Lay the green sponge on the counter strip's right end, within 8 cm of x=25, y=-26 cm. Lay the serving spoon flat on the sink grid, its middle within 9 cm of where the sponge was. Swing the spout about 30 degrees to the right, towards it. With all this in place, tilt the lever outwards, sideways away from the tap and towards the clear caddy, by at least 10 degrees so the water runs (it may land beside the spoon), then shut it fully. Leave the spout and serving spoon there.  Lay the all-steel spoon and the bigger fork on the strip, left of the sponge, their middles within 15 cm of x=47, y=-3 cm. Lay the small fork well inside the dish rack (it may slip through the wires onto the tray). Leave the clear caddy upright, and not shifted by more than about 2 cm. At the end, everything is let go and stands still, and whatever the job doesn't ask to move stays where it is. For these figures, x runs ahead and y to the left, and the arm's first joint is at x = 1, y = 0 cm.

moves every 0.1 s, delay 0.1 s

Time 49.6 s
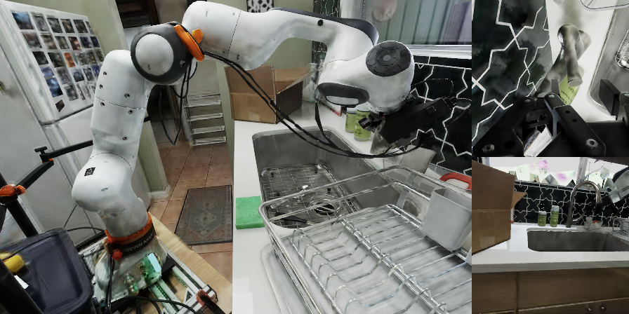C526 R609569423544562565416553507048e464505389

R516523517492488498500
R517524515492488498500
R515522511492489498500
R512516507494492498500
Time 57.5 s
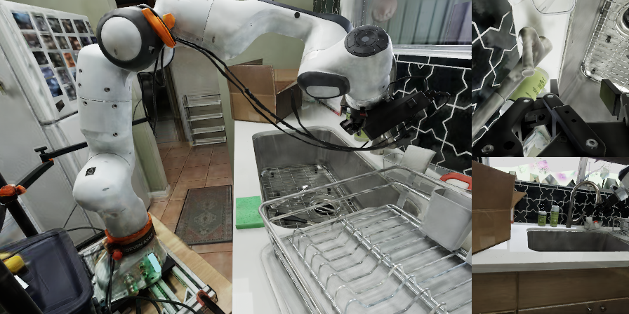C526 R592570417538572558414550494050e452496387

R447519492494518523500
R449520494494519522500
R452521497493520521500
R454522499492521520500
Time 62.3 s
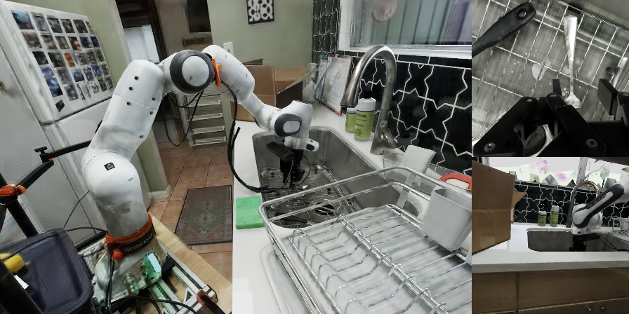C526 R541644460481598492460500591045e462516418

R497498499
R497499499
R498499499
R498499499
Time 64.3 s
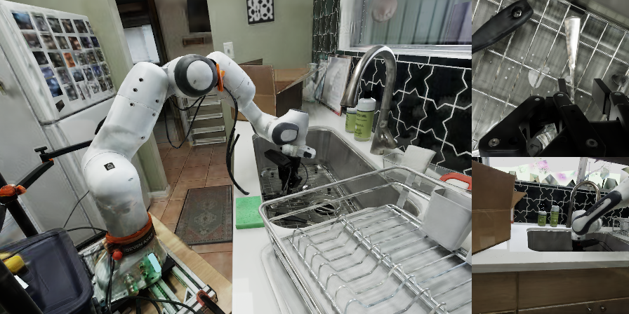C526 R538652460482598491458501591033e464519420

R505519501502498498500
R505517502502498498500
R504517502
R503517502
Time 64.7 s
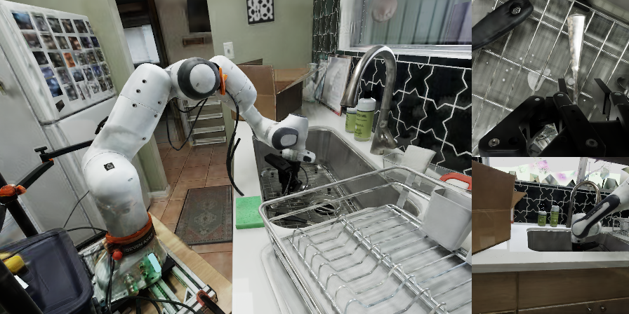C526 R538657460483598491457501590033e465521420

R503518501
R503518501
R503515501
R504512501
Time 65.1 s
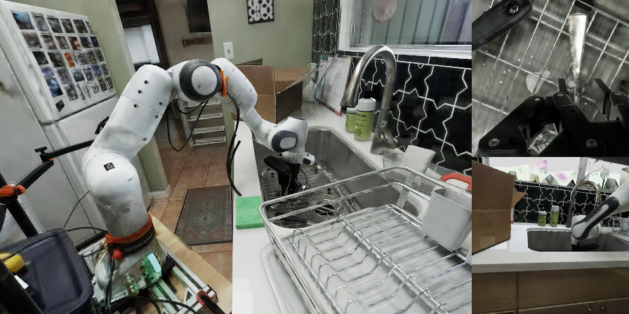C526 R538660460483598491457501590034e466522421

R504510502
R504508502
R504508502
R505508502
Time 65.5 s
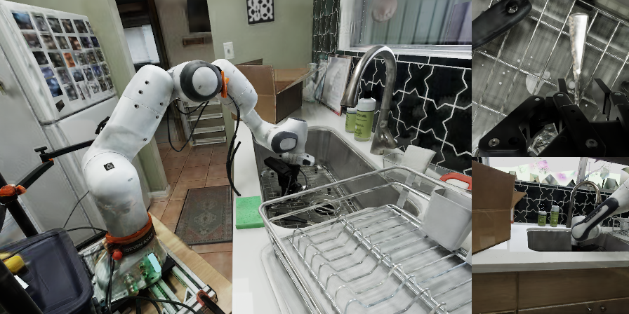C526 R538660460483598491457501590034e466523421

R503507501
R502506501
R501503501
R500501502
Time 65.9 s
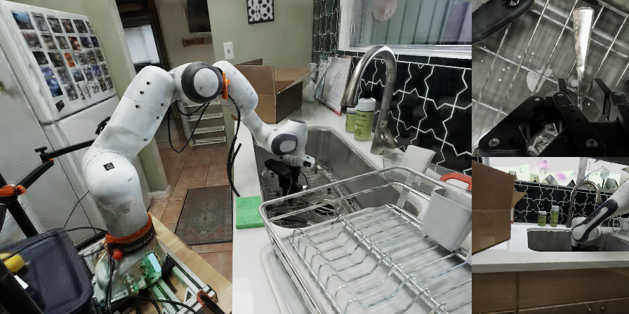C526 R539662460485598492456501590034e467523421

R500499502500501500466
R500498502500501500466
R500498501500501500469
R500498501500500500478
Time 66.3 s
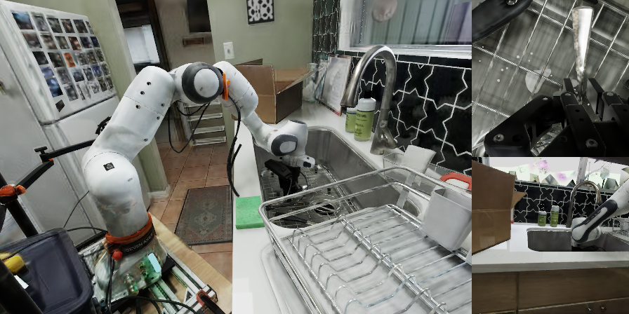C526 R539663460484598492456500590017e467524421

R500498501500500500488
R501498500499500500495
R501498500499500500495
R501498500499500500495
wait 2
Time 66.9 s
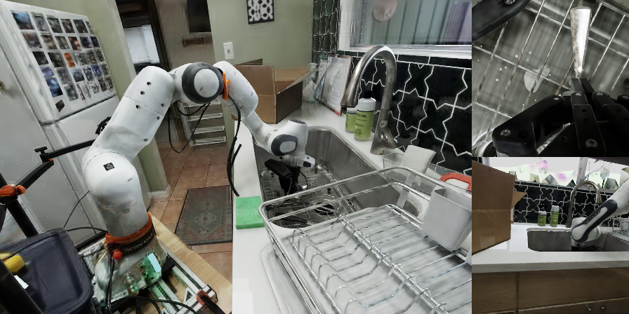C526 R539663460484599493456500590005e467524421

hold
hold
R499500498
R499500498
hold
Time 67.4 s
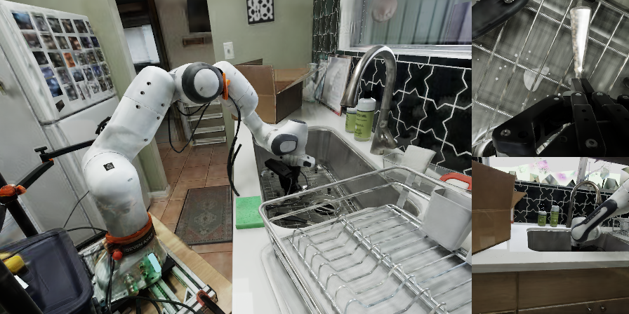C526 R539662460484598493456500590005e467524421

hold
hold
hold
hold
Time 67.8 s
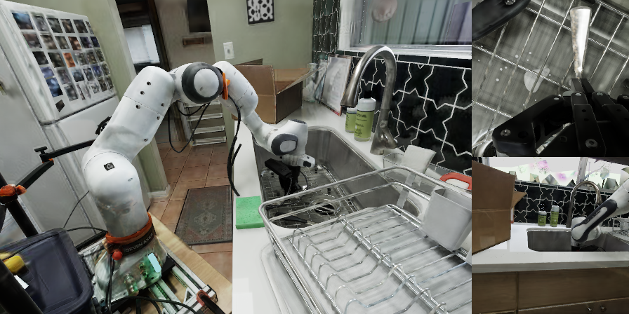C526 R539662460484598492456500590005e466524422

R500483499
R500466499
R502445496501495500495
R503430492501490499495
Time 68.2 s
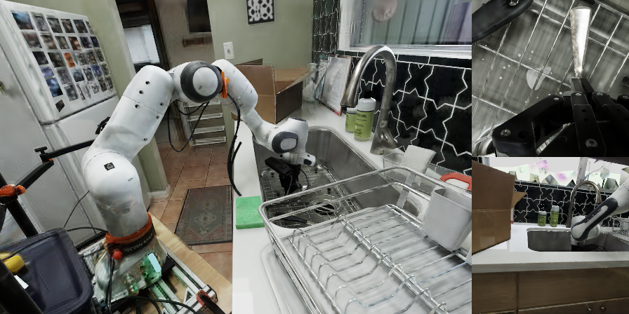C526 R540659460484598491456501590005e465522421

R498425483502482499495
R491427476503476499495
R480432471503473500495
R472436468503472500495
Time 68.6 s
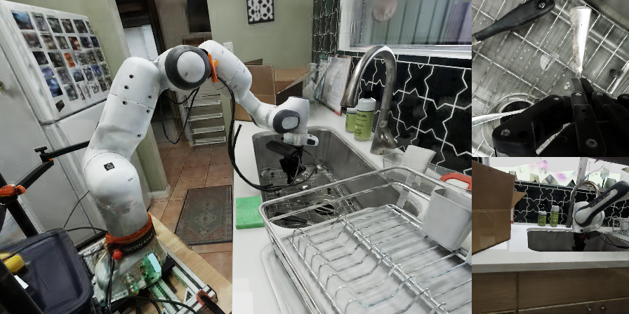C526 R542638457488599489442502582005e459511416

R464438469502471501495
R460439471502470501495
R455440472502469501495
R453442473503469500495
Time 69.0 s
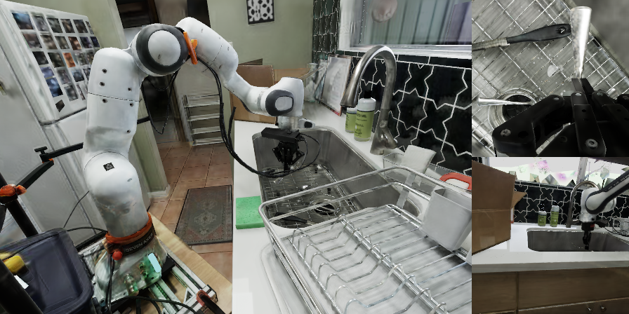C526 R536619449491599486423502563005e449500407

R449445472502469500495
R446448471502470500495
R446458472502472500495
R447466473502474500495
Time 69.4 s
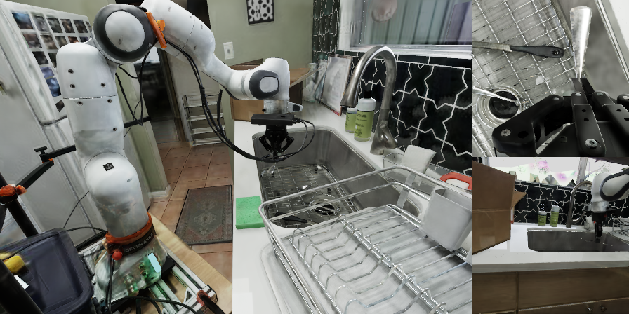C526 R525603442494598484408501540005e435490396

R452475475501476500495
R451487475501477500495
R451496475501477500495
R452502477501478499495
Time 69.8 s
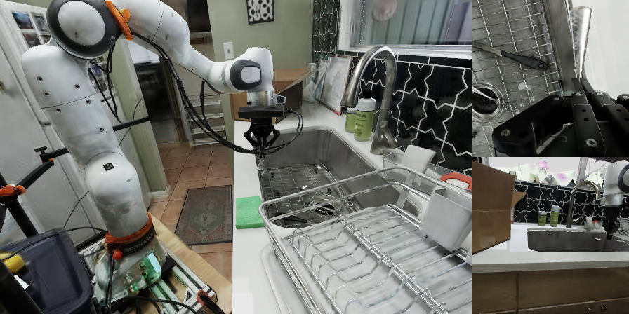C526 R513595435496598483402499519005e421486387

R460511481501482499495
R469517487502486498495
R477521492502490497495
R483521495502492497495
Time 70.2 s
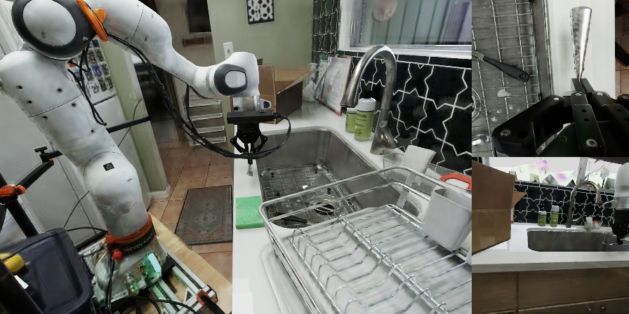C526 R502597429497598481400498506005e413485380

R487517498502493497495
R492514501503494498495
R496512502503494497495
R498511503503495497495
